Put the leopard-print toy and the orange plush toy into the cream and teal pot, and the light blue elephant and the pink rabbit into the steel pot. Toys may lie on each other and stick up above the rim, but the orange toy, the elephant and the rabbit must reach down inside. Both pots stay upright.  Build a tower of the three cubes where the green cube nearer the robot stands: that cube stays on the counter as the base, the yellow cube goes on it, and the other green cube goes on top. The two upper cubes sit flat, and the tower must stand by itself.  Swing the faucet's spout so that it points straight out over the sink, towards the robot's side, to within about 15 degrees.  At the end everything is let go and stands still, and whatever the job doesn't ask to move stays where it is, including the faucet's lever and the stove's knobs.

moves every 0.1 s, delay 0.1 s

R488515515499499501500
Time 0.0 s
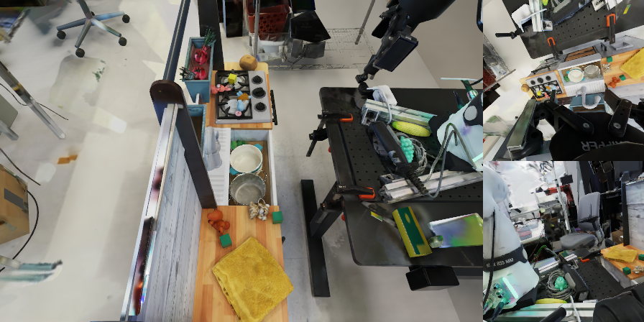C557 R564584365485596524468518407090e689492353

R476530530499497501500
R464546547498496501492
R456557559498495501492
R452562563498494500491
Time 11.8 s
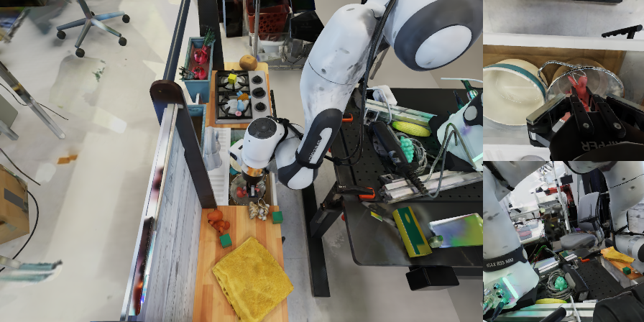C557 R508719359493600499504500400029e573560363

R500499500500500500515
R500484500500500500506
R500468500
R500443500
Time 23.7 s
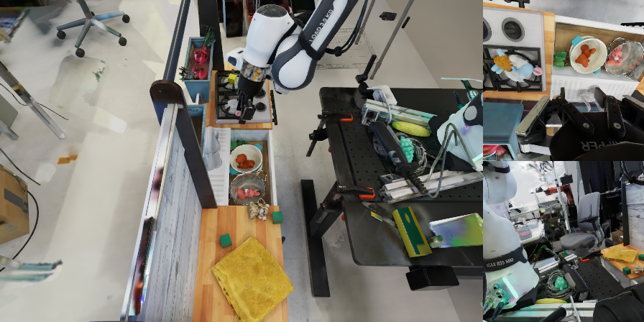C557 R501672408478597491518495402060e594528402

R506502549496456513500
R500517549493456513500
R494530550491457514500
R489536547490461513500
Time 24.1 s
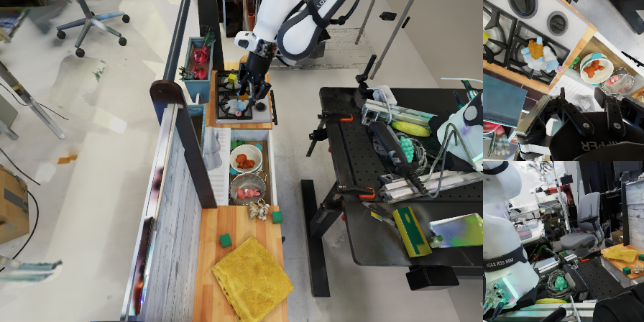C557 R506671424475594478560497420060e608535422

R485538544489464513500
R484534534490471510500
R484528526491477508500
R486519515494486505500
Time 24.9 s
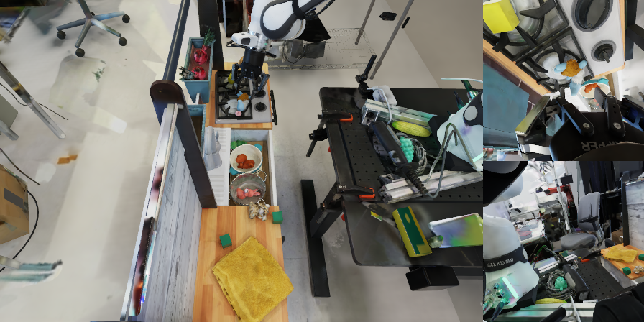C557 R504684440476587456588500453060e614564434

R497500497
R498500498
hold
hold
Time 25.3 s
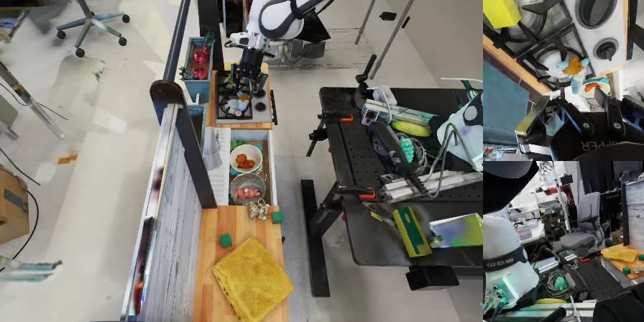C557 R502683440477587456589500455060e613565434

hold
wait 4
R498510494
R496520488500501500500
R494528485
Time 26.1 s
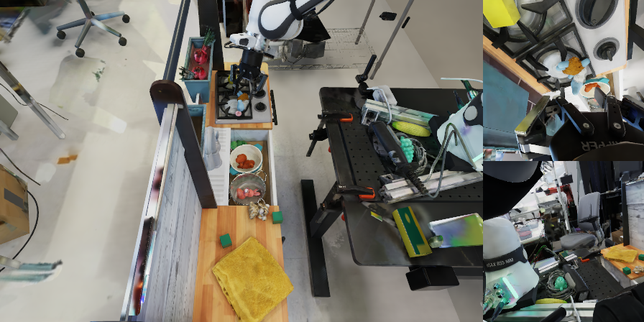C557 R503685439478586455589500455060e613567433

R492532485
R491528490
R492523495502503501500
R493514501502502501500
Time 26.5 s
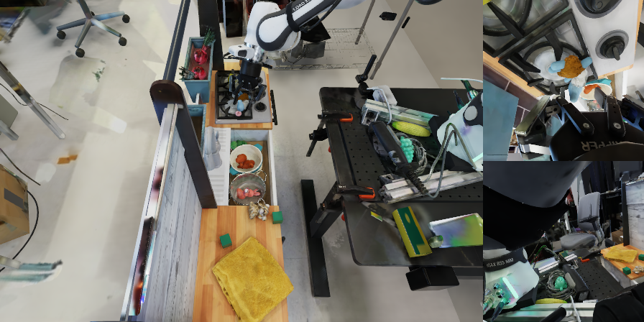C557 R502691433478586453590498455060e611571432

R495509504503502500500e491500494
R496505506503502500500e492496495
R496503505503502500500
R496501504
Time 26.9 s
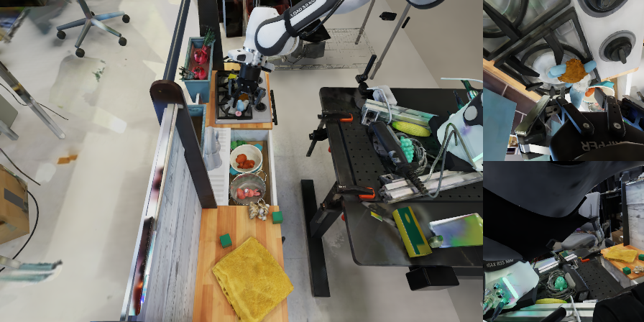C557 R501694433478586454589498455060e609573431

R497500504
R499499504501501501460
R501497503501501500460
R501496502501500500460
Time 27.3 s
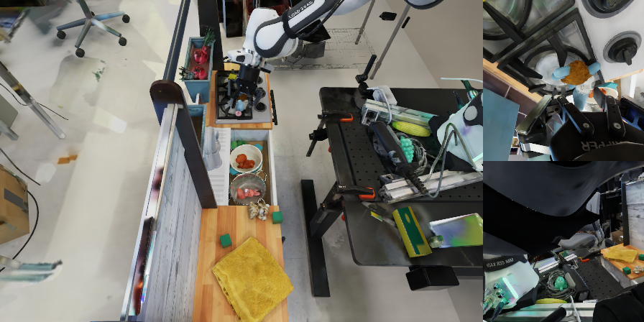C557 R500695434477586455589500454052e608573430

R502496500500500500460
R502497498500499500462
R498497500500500501471
R496497501500501501477
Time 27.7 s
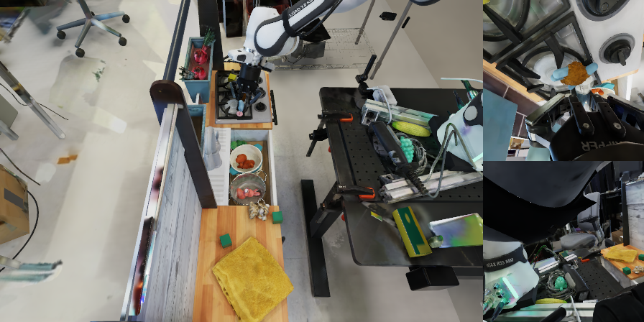C557 R501694434478587455589499455023e608571430

R496497501500502501477e497496498
R498482502500502501477e501482501
R500467503
R502463478505500498490
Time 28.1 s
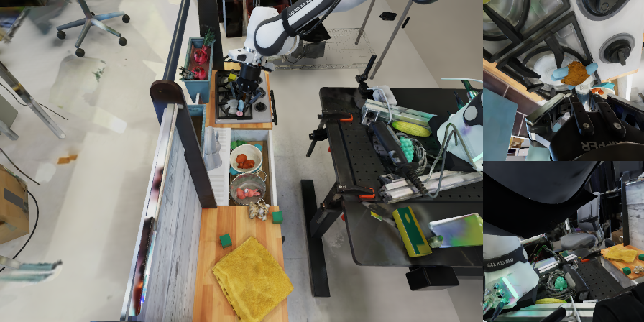C557 R501693434477587456589500454020e608569430

R510466449509498495483
R517481420512497491483
R522495404515496489483
R525503400517496488490
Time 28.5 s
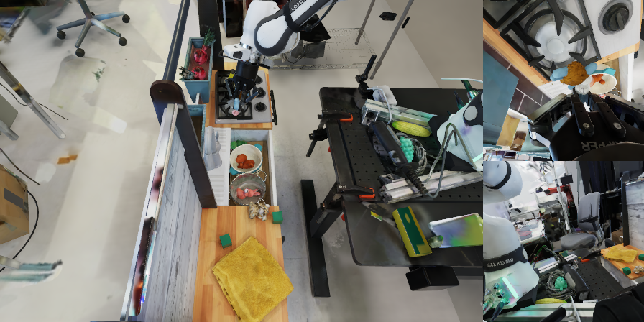C557 R498685422478590462589502455018e604557427

R525504403517497489490
R525503407518497489490
R523501410518497490490
R522500411518497491490
